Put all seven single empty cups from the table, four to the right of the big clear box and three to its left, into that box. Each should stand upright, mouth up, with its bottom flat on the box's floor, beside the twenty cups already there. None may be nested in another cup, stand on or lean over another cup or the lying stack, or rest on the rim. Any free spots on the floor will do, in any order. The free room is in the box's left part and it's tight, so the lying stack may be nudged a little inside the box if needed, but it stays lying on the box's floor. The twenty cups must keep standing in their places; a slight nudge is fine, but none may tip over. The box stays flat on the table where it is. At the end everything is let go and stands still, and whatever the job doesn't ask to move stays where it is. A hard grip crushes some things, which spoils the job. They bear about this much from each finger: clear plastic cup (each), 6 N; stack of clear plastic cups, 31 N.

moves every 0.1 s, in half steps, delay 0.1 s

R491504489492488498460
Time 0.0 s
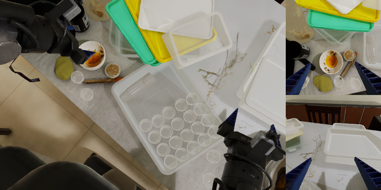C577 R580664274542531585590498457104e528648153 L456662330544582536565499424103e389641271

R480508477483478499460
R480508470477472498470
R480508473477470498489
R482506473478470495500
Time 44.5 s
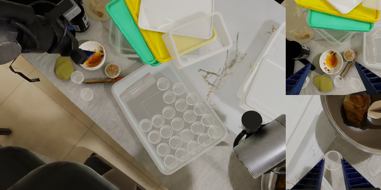C577 R583678251542591498497499400040e584591198 L456662330544582536565499424103e389641271

R438498529500470500500
R446498524500476500500
R448498522500474500500
R441498527502468499500
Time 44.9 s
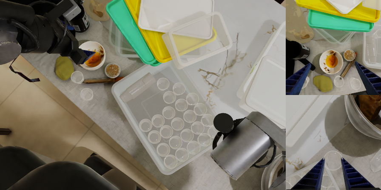C577 R572678256542590506516500401040e582593203 L456662330544582536565499424103e389641271

R454500521500476500500
R454500521500476500500
R444498527500470500500
R455498520500476500500
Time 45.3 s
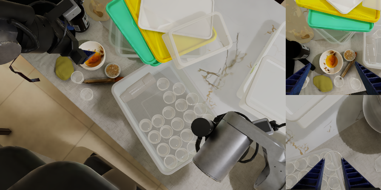C577 R561678261540591515535500407040e580594208 L456662330544582536565499424103e389641271

R459498517500476500500
R446500524500468500500
R457500519500478500500
R460498519500478500500
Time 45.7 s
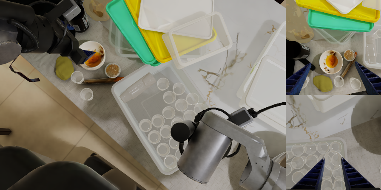C577 R552678265536591521551500414040e578595214 L456662330544582536565499424103e389641271

R447498525502468499500
R432498531502462499500
R432500528500462500500
R432498531500462500500
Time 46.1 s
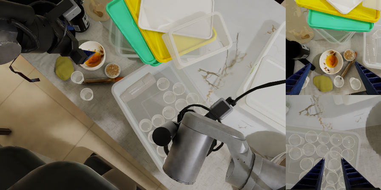C577 R540678270530591530571500429040e574596220 L456662330544582536565499424103e389641271

R434498531500462500500
R461500521500478500500
R463500520500480500500
R447500525502472499500
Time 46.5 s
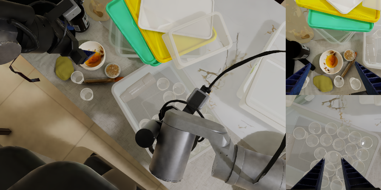C577 R529678275523591535584500445040e570597226 L456662330544582536565499424103e389641271

R457498521502478499500
R458502520499478498500
R447506528500472500500e473518525
R453506524500478500500e479518519
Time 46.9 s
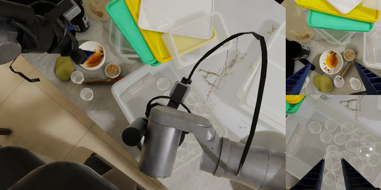C577 R518679280516590539593499463040e566598230 L456662330544582536565499424103e389641271

R465516516500484500500
R468522516500482500500
R468524514500484500500
R477520513500488500500
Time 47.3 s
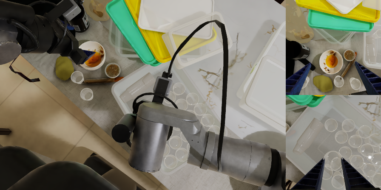C577 R511682283511590541597500475040e562601234 L456662330544582536565499424103e389641271

R483516507500490500500
R493516504
R497518502
R498518501
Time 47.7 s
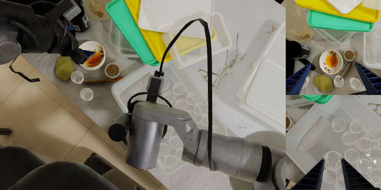C577 R508685284509590542598500479040e560603235 L456662330544582536565499424103e389641271

R498516501
R498516501500498500500
R498516501
R498512501
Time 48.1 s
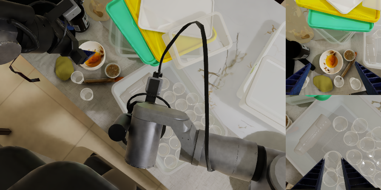C577 R507688285509590542598500480040e559604235 L456662330544582536565499424103e389641271

R501504502
hold
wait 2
R503512501
R501520502
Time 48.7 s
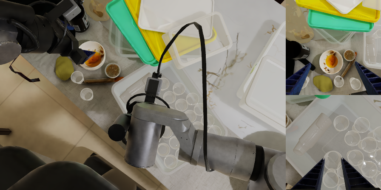C577 R507689285508590542598500480040e559605235 L456662330544582536565499424103e389641271

R501518497
R499514498
R500516500
R500516500
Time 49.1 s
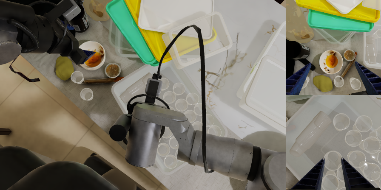C577 R507692285509590542598500480040e558607234 L456662330544582536565499424103e389641271

R499516498
R499516498
R499516498
R502510499
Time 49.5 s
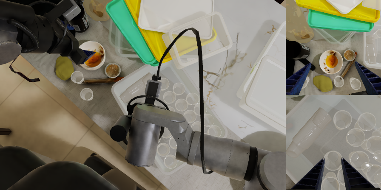C577 R507696285509590542598500480040e558609234 L456662330544582536565499424103e389641271

R500504500498500501507
R500502500498500501507
R500500500500500500505
hold
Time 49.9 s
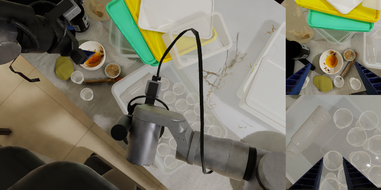C577 R507696285508591541598500480046e558609234 L456662330544582536565499424103e389641271

hold
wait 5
R502482499
R503464498
R521440491498502501500
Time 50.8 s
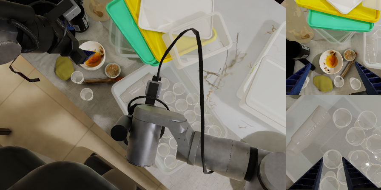C577 R508693284508591541598500480046e560606233 L456662330544582536565499424103e389641271

R538428477496504501500
R552440473497504499500
R551462469497502502500
R552476466494502502500e545488451
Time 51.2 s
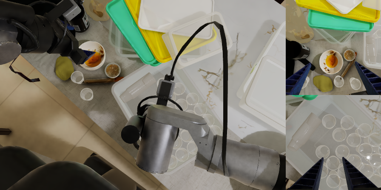C577 R517682278509592538597499477046e567599228 L456662330544582536565499424103e389641271

R550478467497504502500e541492449
R552482463495506503500
R551482464494504502500
R552482466494504502500
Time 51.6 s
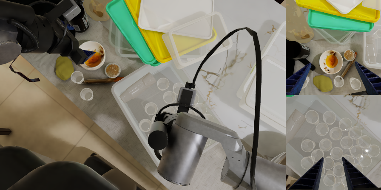C577 R529678271510594534596499474046e576595217 L456662330544582536565499424103e389641271

R555482464495504503500
R555482467495504503500
R552482466494504502500
R553480465496506501500e521484438
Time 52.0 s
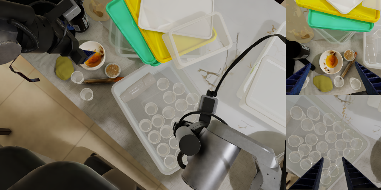C577 R540675263509595529596500471046e581590206 L456662330544582536565499424103e389641271

R552482466497506502500e519488437
R547486469497504502500
R541486475497502502500
R533488478
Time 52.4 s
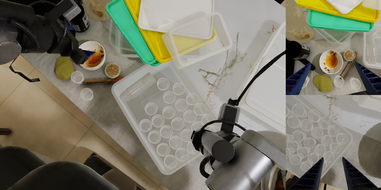C577 R550672257509596526595500468046e584586195 L456662330544582536565499424103e389641271

R528490484498502501500
R520494487
R513496494
R511496495
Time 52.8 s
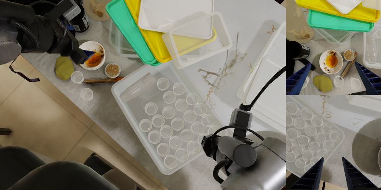C577 R554670254509597525595500467046e585583189 L456662330544582536565499424103e389641271

R511496495
R513496494
R512496492
R512496492
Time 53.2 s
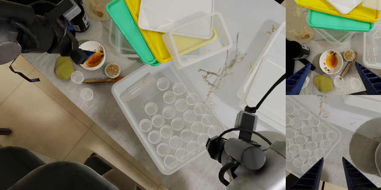C577 R557669252509596525595500467046e585582187 L456662330544582536565499424103e389641271

R510496493
R503498498
hold
hold
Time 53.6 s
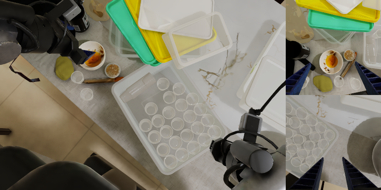C577 R558669251509596525594500467046e585581185 L456662330544582536565499424103e389641271

hold
L501508494501506502500e492498496
L502530477502520506500e473490482
L499560451500536512500e453480464
L494584422499548513500e435468449
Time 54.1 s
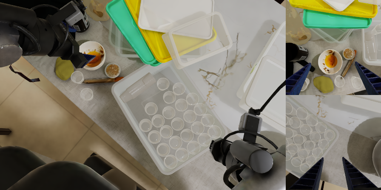C577 R558669252509596525595500467046e585581185 L456668326546583531553503415103e384638267

L489594400498552511500e429458439
L484594384494552509500e432450440
L482582382491546504500e443448449
L482562399491534501500e456454459
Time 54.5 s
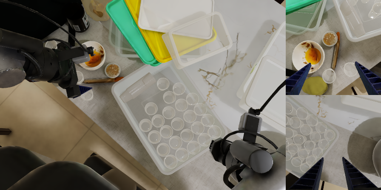C577 R558669252509596525595500467046e585581185 L455685305550586512518503402103e372631258

L485538433493518500500e472470473
L493516471497506499500e490486488
L498502494
hold
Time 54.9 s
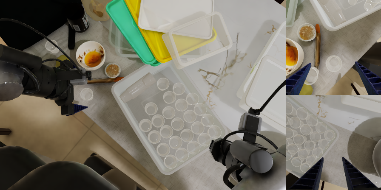C577 R558669252509596525595500467046e585581185 L453690297551586505511500401103e368626253

hold
hold
L499512498500502500460
L499522496500502500460
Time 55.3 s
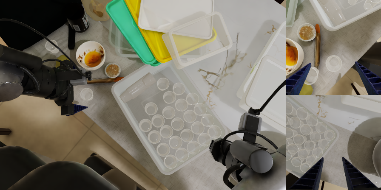C577 R558669252509596525595500467046e585581185 L453690297551586505509501400091e368626253

L497530495498498501470
L499530496498498501489
L499522498
L502516499
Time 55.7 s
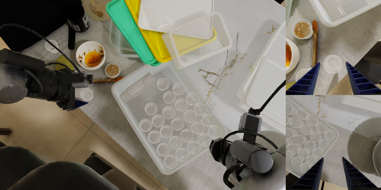C577 R558669252509596525595500467046e585581185 L452696296550586505510500401061e369628252

L501514502
L502510499499500498477
L501504502500500500477
L500502500500500500486
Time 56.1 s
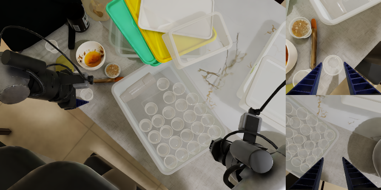C577 R558669252509596525595500467046e585581185 L453697296551586505510500400040e369628251

hold
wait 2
L500488500
L500476500
L501468502
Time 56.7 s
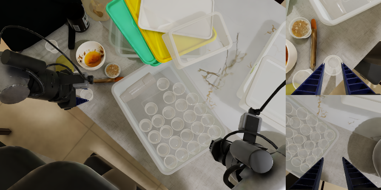C577 R558669252509596525595500467046e585581185 L453695296551586505510500401040e369628252

L500470500
L500474500
L500474500
L499472503
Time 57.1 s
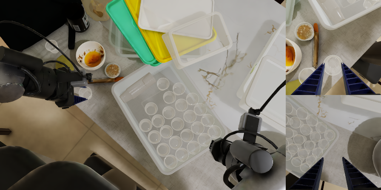C577 R558669252509596525595500467046e585581185 L453690296551586505510500401040e367626253

L499470503
L499468503
L500468500
L500468500
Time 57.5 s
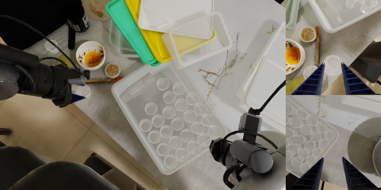C577 R558669252509596525595500467046e585581185 L453684296551586505510500401040e367624255

L500474500
L499474503
L498470501
L499468503
